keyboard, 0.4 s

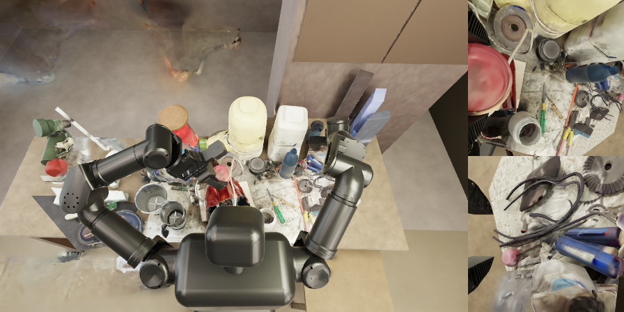R 511 1092 576, 36 92 -12, 25 2 97, 50. L -50 901 417, 48 85 21, 40 1 -92, 77. Camera 1229, 0 87 49, 100 0 0

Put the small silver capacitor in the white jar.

R> a4 w12 i2 e15 j2 L> x17
